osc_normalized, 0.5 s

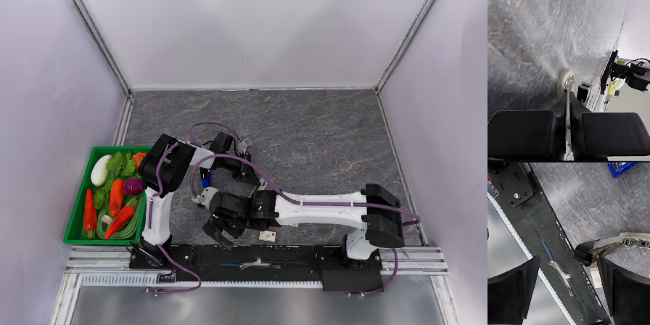R 67 83 134, 16 52 -84, 90 -43 -10, 81. L 278 -13 20, -8 -87 -48, -23 -45 86, 0. Camera -161 14 954, 48 2 -87, 1 -100 -2

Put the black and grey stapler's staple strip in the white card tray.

[-0.146, 0.071, -0.288, 0.002, 0.001, 0.000, -1.00, 0.000, 0.000, 0.000, 0.000, 0.000, 0.000, 1.00]
